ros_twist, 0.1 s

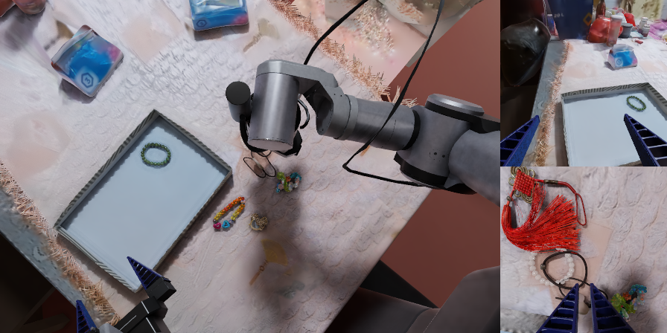R 398 -179 46, 4 -13 -99, -97 -25 -1, 15. L 434 212 196, 95 -16 -29, -15 -99 5, 103. Camera 284 27 861, 14 -17 -97, -76 -65 0

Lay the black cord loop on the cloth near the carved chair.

right_twist: {linear: {x: -0.006, y: -0.002, z: -0.086}, angular: {x: 0.00, y: 0.00, z: 0.00}}
right_gripper: {position: 0.015}
left_twist: {linear: {x: 0.000, y: 0.000, z: 0.000}, angular: {x: 0.00, y: 0.00, z: 0.00}}
left_gripper: {position: 0.103}
